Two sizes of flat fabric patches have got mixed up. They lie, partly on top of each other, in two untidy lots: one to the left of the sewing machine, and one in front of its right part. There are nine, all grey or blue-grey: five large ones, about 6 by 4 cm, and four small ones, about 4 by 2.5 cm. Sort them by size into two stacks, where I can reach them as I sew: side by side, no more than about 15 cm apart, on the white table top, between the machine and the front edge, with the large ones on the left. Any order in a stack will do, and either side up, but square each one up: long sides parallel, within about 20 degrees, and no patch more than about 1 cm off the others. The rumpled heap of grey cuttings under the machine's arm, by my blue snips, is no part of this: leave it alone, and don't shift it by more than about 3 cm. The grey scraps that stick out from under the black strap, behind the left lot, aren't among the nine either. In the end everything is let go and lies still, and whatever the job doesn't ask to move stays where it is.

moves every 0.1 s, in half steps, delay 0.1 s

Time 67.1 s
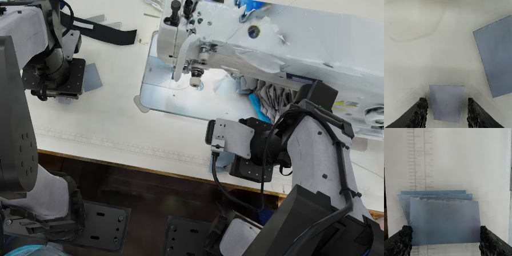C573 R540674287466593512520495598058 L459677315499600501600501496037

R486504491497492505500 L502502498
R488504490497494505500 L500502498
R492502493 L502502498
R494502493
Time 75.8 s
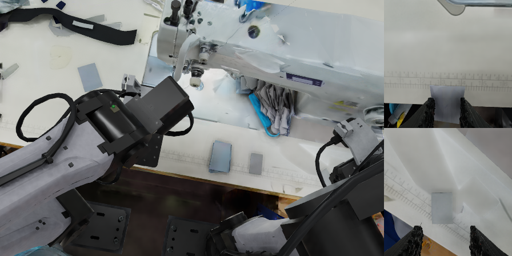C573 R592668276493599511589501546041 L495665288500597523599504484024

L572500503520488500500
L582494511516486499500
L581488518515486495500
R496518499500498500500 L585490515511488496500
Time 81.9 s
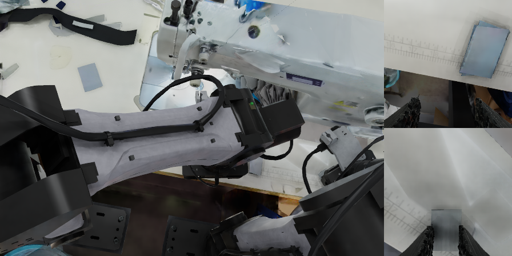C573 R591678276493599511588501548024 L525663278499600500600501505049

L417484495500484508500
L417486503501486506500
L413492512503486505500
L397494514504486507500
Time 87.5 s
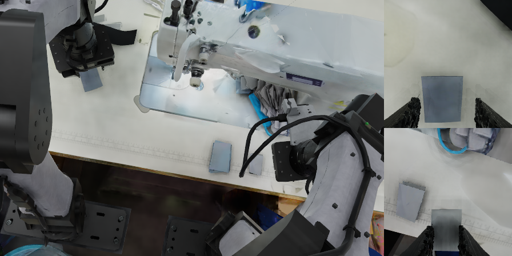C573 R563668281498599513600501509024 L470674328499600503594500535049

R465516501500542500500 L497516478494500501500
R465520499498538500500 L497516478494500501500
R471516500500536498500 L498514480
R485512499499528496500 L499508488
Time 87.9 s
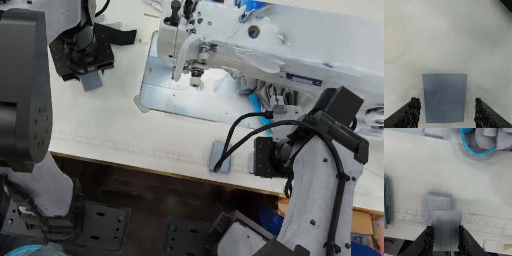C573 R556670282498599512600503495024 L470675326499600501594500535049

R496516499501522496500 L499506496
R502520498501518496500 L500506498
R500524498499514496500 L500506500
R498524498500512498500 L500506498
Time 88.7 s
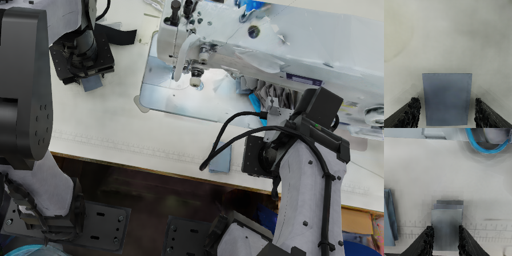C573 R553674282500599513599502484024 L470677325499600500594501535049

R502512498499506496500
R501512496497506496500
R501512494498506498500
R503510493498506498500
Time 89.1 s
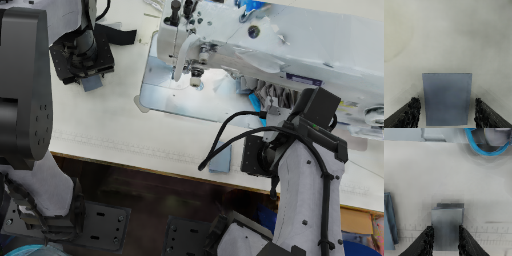C573 R553674283500599513599502484024 L470677325499600500594501535049

R501510494
R501506496
R502504498
hold
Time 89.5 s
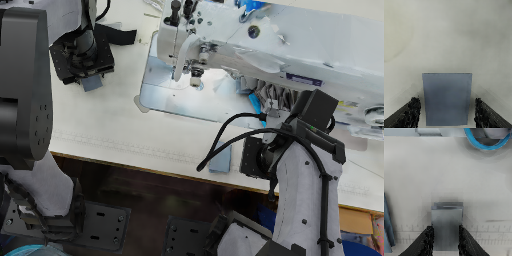C573 R553675282501599512598501481024 L470677325499600500594501535049

hold
hold
hold
R498500500500498500521 L500502500500500500495
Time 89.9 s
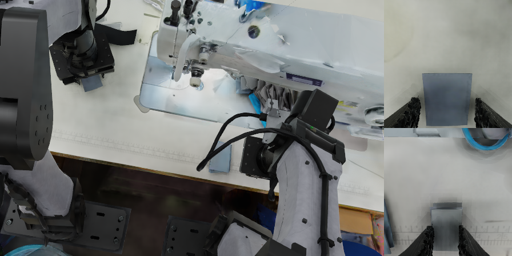C573 R553676282502599513598501481024 L470677325499600500594501535049

R500498500500498500521 L500502500500500500495
R502482500500500500513 L500502500500500500495
R506466499 L500502500500500500495
R528456496504500499500 L500502498500500500495
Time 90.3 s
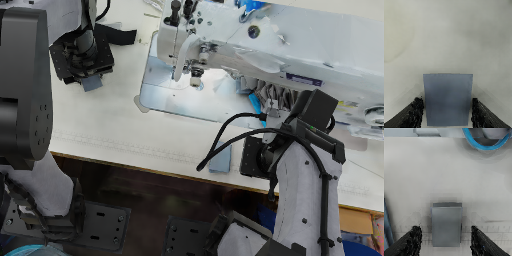C573 R553675282501599512598501481044 L470677325499600501594501535042

R550446496508498498500 L502502498498500500495
R565454490510496498500 L502502498498500500495
R565462488510490500500 L502502498498500500495
R563468491511486502500 L502502498498500500495
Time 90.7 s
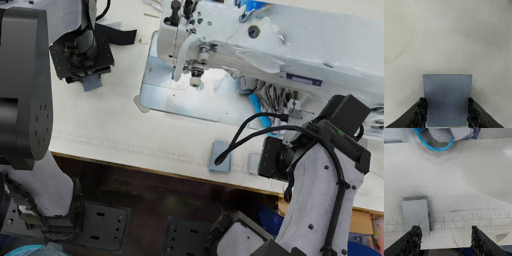C573 R562670280505599514597499475044 L470677326499600501594501535036

R568472494513484501500 L502502498498500500495
R573476497515482501500 L502502498498500500495
R577478498516482501500 L502502498498500500508
R563478507516482501500
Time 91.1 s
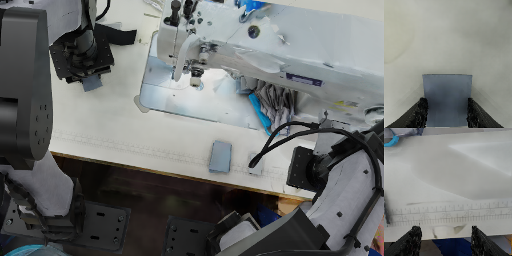C573 R574668276505599516597500474044 L470677326499600501594501535036

R568478510518484498500
R575478509520484496500
R587478506522488495500
R591478505521488494500 L500492498
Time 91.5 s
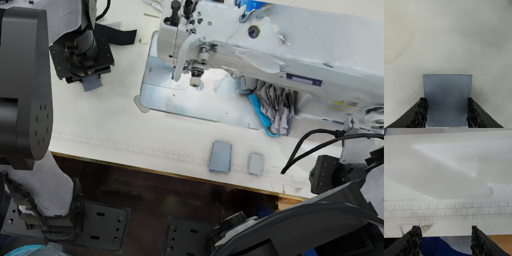C573 R584668274502598520597503476044 L470677326499600501594501535036

R584480509521486494500 L500486498
R573480509521488494500 L500478498
R559482510519488494500 L502476498
R546482513517490494500 L502464498
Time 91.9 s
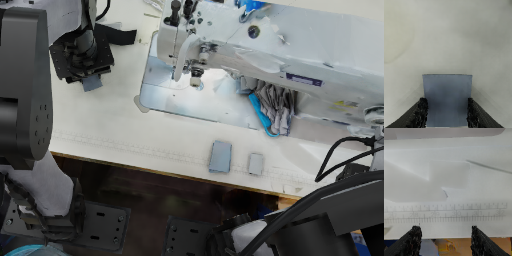C573 R596668272503597525597502477044 L470677325499600500594501535036

R536482515515490495500 L500454500
R529482512513492495500 L501448504
R527482511511494496500 L501446506
R525484511512494498500 L501446506
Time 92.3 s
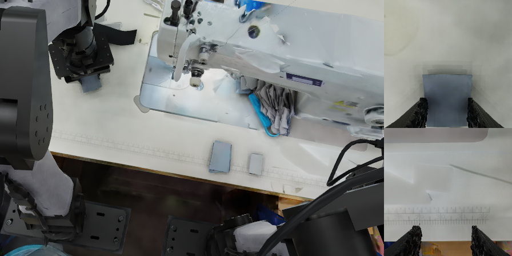C573 R600667272504596527598502479044 L470675325498600498594502535036

R525484511512494498500 L501444506506500499500
R523484512512496498500 L500442508508500498500
R522484510512496498500 L502440510510500498500
R519484510512496498500 L502446510510500498500
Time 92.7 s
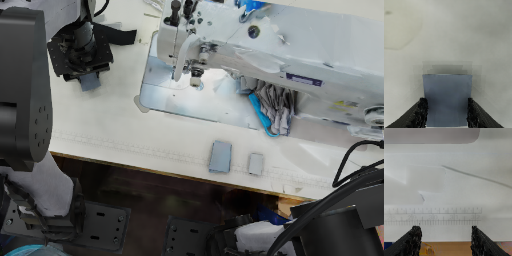C573 R603667272504596528598502480044 L470673324498600496594503535036

R517486511512496498500 L502452508508500498500
R513484512510496498500 L502456508508500498500
R513484512510496498500 L502458510508500498500
R513484512510496498500 L502458510510500498500
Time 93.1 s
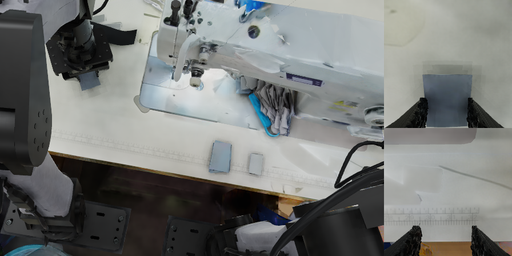C573 R603667272504596528598502480044 L470671324498600496594503535036

R511486512510496498500 L502458512510500498500
R508488511508496498500 L502464510508500498500
R502494508506496501500 L501478506
R499496504 L502494498
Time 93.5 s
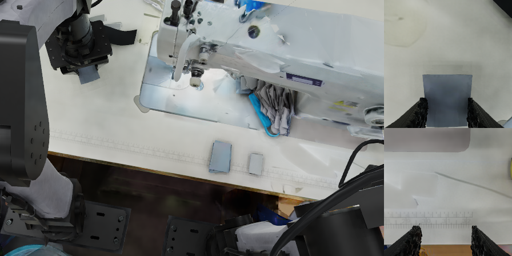C573 R605665273505595532598501481044 L470666326499600500594501535036

L501502496
R496500499
R496502499
R495502497
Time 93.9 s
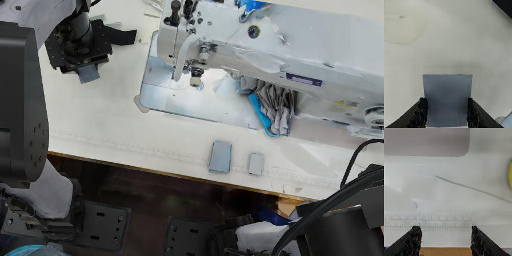C573 R605665274505594533598501482044 L470666325499600500594501535036

R495502497
hold
hold
hold
hold
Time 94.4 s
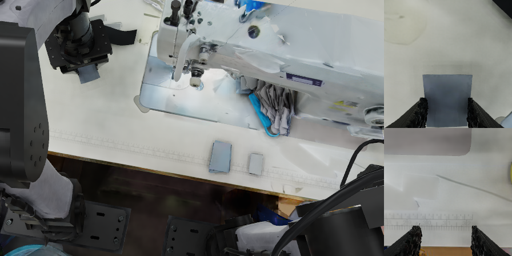C573 R605665274504594533598502482044 L470666325499600500594501535036

L513502473505502503500
L523502446507506505500
L523502442508506507500
L531498444511506506500
L536500447514504507500
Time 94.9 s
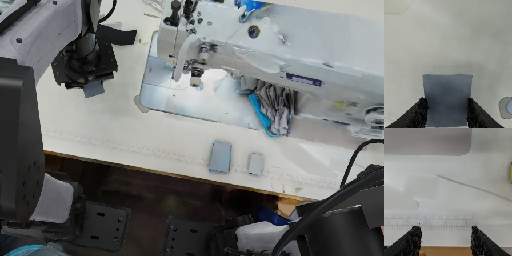C573 R605665274504594533598502482044 L474665317499600501595500531036

L535506444512502508500
L535504444518504506500
L536506446522502506500
L524506458517500505500
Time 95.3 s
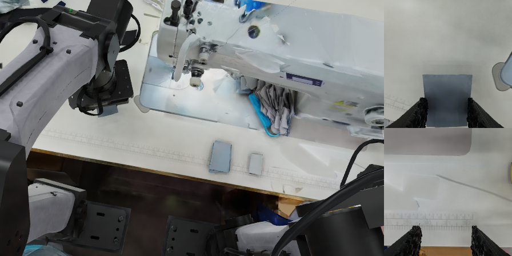C573 R605665274504594533598502482044 L481665307499600507597500524036

L525506464517498505500
L527510464517496505500
L533512452517500505500
L534510456519498504500
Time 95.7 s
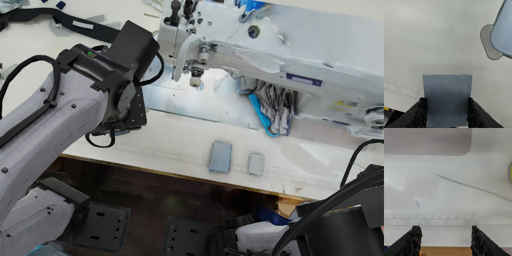C573 R605665274504594533598502482044 L488665298499599513598498517036

L530506469521494504500
L529508473522494506500
L529508484524494505500
L533506491528494504500
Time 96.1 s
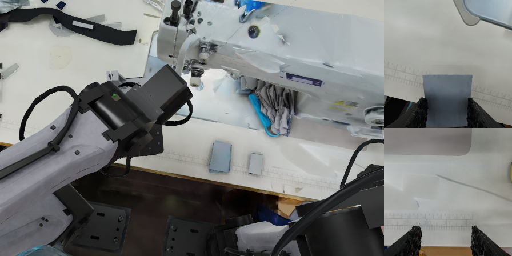C573 R605665274504594533598502482044 L495665290500598520599498510036

L551502498529496500500
L568502502529498500500
L553504509522494499500
L565498517518494496500
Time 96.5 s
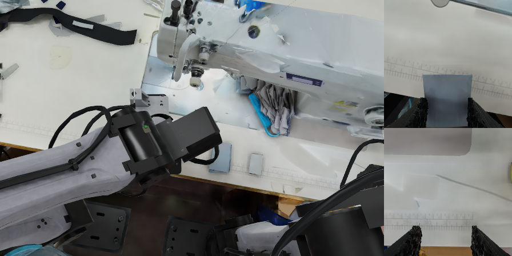C573 R605665274504594533598502482044 L502666285499596528600500503036

L582488520515494493500
L591488516511500494500
L596496510503504495500
L594500509497506496500
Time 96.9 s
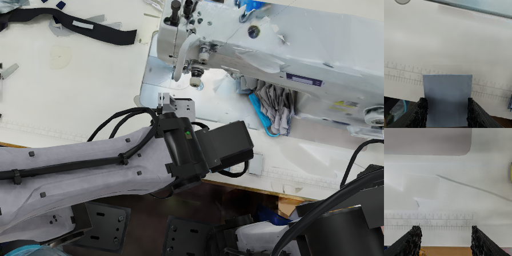C573 R605665274504594533598502482044 L513665285500596529600499501036

L583502507495506497500
L584506503484510499500
L578510500476514501500
L563514499476516503500
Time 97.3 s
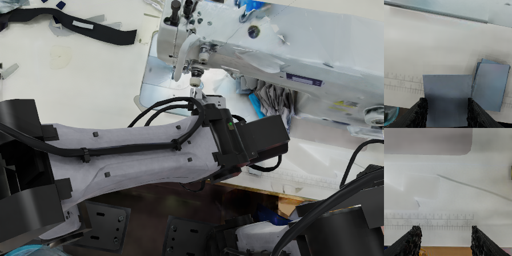C573 R605665274504594533598502482044 L526665286502597525600498498036

L542522497473516508500
L526526497472516512500
L524528499472516512500
L516526497478514511500
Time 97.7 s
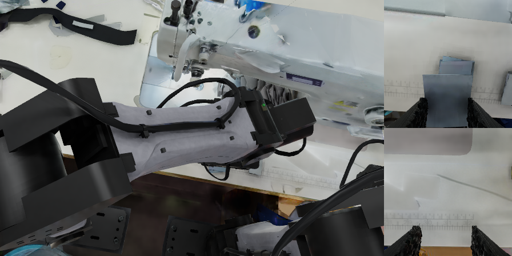C573 R605665274504594533598502482044 L535667286503599512600498491036

L505526495484510510500
L499528494488508509500
L497530496491504508500
L496532501491504508500
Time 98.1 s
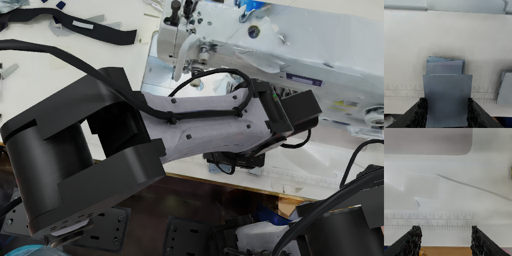C573 R605665274504594533598502482044 L537669285502600504599499486036

L498532502493502506500
L501530504495502505500
L501526506
L503522505
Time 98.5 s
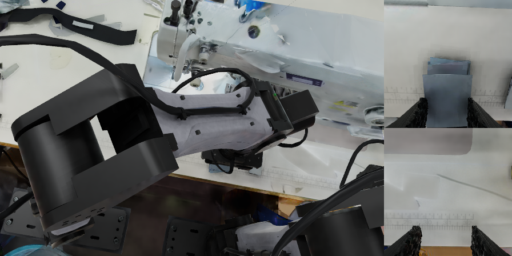C573 R605665274504594533598502482044 L537671285500600501599501485036

L504518507
L504518507
L504518507
L504518507
L503514505
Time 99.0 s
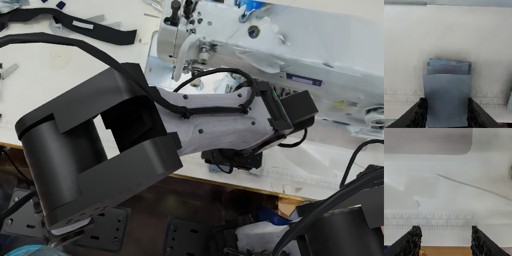C573 R605665274504594533598502482044 L537672285499600501599501485036

L503508504
L505502503
hold
hold
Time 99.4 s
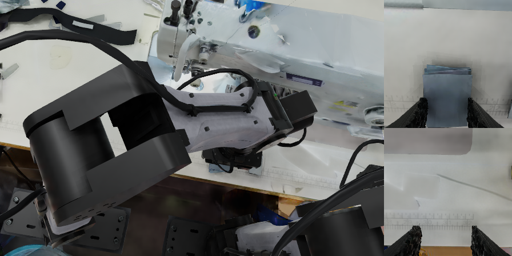C573 R605665274504594533598502482044 L537674285499600501599501485036

hold
hold
hold
L500498500500500500522
L500500500500500500522
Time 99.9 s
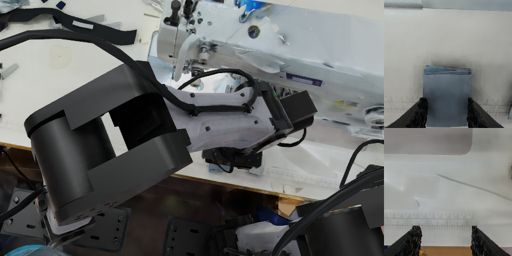C573 R605665274504594533598502482044 L537674285499600501599501485041

L500500500500500500512
hold
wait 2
L500480498
L499462496
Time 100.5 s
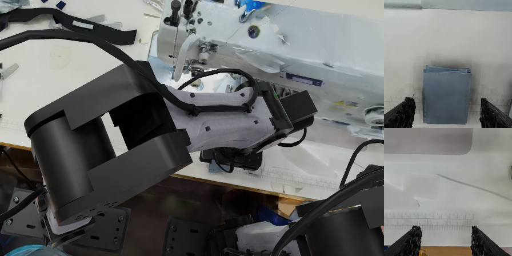C573 R605665274504594533598502482044 L537674285499600501599501485057

L497430484
L488404470
L482398461
L479404457
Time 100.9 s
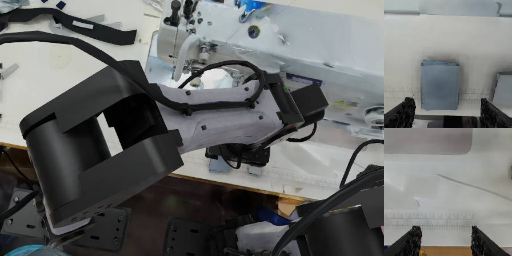C573 R605665274504594533598502482044 L539666286500600501599500484057

L474438463
L471466471497496507500
L475480479497496507500
L482480481
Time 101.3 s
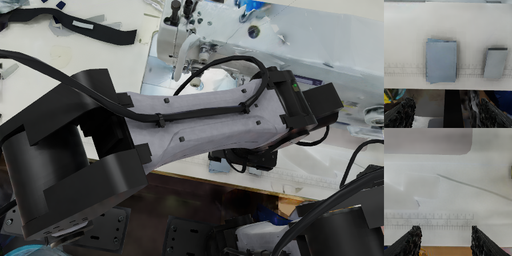C573 R605665274504594533598502482044 L538659283500600501599501484057

L487480484
L488480484
L491482488
L494484493
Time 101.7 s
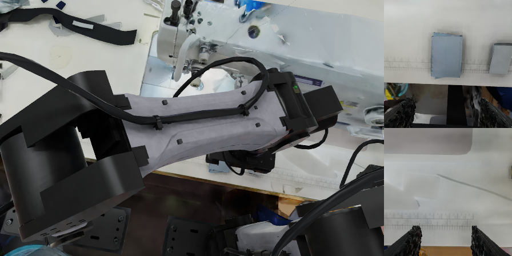C573 R605665274504594533598502482044 L537658282498600501599502485057

L497492496
hold
hold
hold
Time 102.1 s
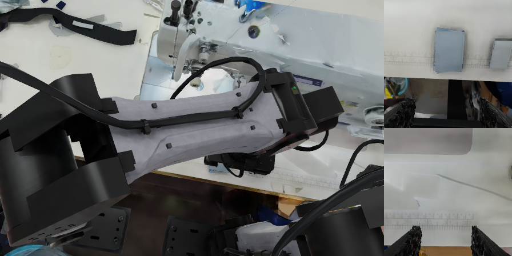C573 R605665274504594533598502482044 L536656281498600501599502485057

hold
hold
hold
hold
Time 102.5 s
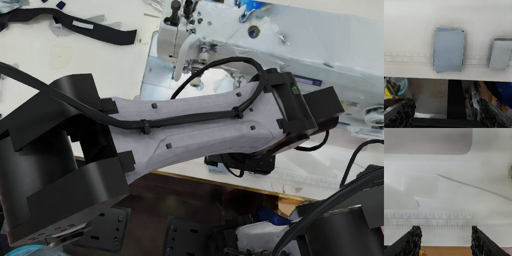C573 R605665274504594533598502482044 L536656281498600501599502485057

hold
hold
hold
hold
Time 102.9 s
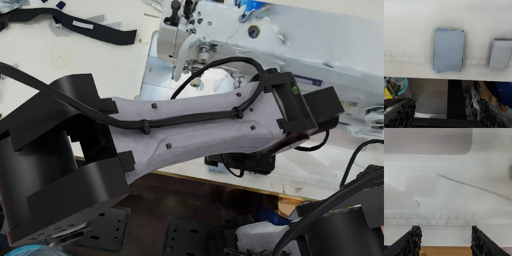C573 R605665274504594533598502482044 L536656281498600501599502485057

hold
hold
hold
hold
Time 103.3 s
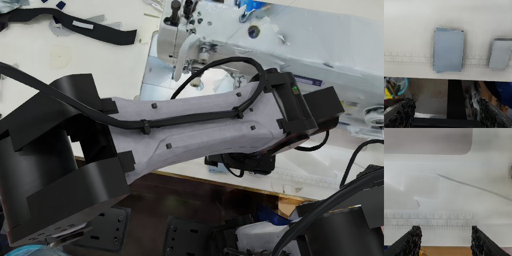C573 R605665274504594533598502482044 L536656281498600501599502485057

done
